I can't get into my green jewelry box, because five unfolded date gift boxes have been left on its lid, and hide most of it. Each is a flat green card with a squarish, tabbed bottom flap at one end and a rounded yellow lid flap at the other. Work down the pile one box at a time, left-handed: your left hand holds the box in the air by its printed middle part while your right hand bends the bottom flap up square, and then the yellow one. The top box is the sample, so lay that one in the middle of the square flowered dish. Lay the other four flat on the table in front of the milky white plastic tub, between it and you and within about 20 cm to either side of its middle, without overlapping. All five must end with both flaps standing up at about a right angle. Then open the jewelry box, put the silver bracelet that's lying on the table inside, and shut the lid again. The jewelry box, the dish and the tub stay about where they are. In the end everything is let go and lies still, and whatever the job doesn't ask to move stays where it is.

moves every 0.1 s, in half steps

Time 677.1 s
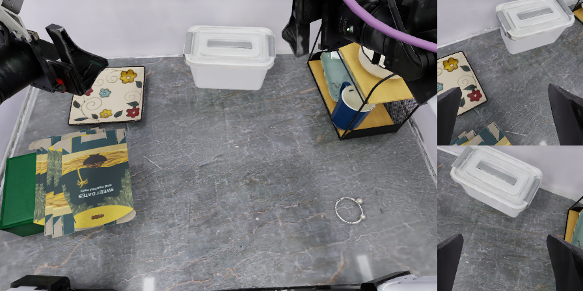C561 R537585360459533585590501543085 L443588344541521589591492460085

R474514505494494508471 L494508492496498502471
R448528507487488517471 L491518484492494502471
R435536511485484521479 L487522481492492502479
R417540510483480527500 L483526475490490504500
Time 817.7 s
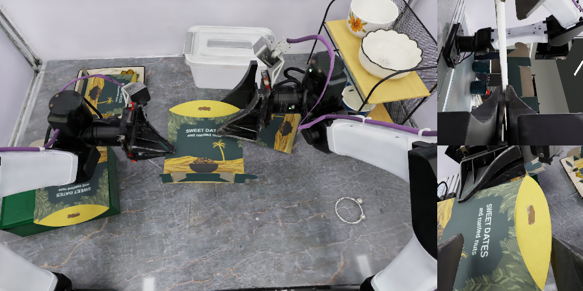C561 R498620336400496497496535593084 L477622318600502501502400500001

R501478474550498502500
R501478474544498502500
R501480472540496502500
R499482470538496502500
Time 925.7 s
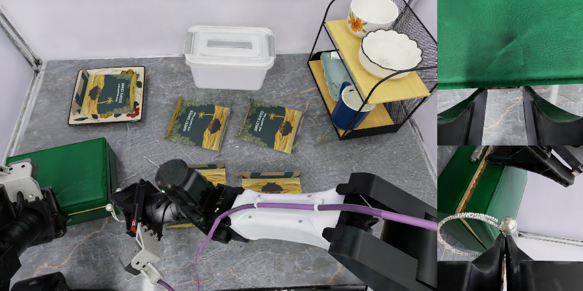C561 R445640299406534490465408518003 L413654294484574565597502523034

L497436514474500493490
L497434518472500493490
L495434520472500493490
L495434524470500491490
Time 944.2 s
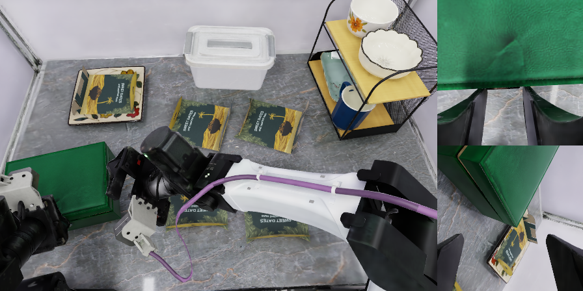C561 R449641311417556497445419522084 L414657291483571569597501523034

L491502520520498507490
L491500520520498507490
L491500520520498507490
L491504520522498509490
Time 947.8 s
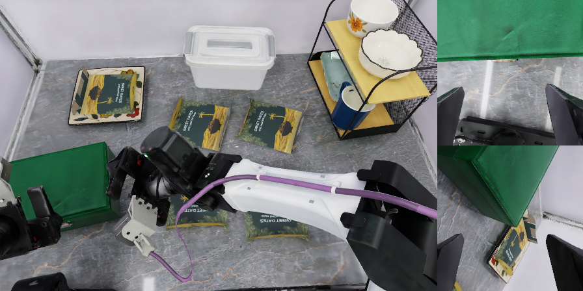C561 R449641311417556497445419522084 L415636286482572567597503523079

L502498504
hold
hold
hold
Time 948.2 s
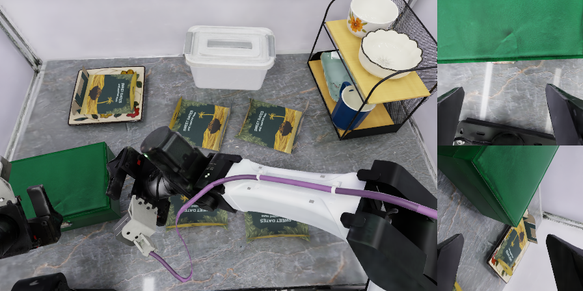C561 R449641311417556497445419522084 L415636286482571568597502523079

hold
hold
hold
hold
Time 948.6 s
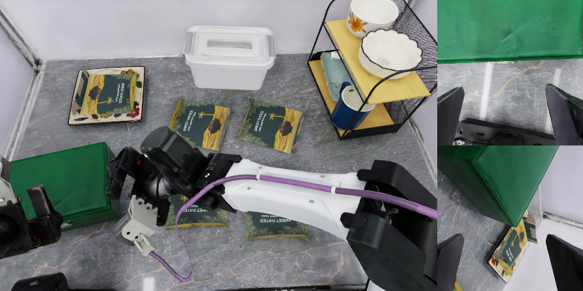C561 R449641311417556497445419522084 L415636287482571568597502523079

hold
hold
hold
hold
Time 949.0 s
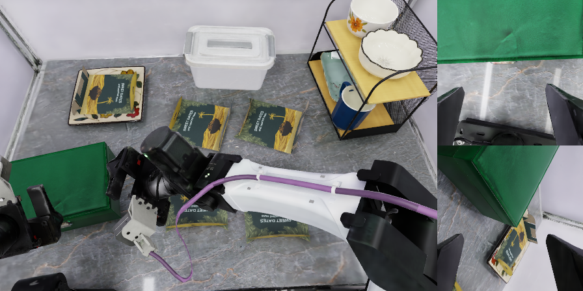C561 R449641311417556497445419522084 L415636287482571568597502523079

hold
hold
hold
hold
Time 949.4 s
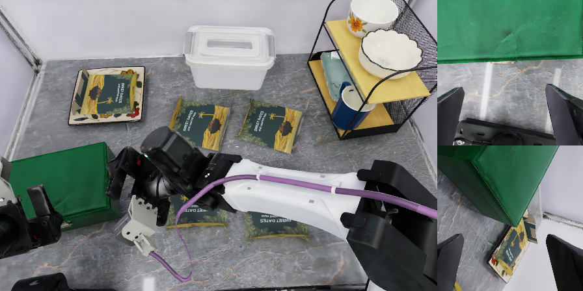C561 R449641311417556497445419522084 L415636287482571568597502523079

done
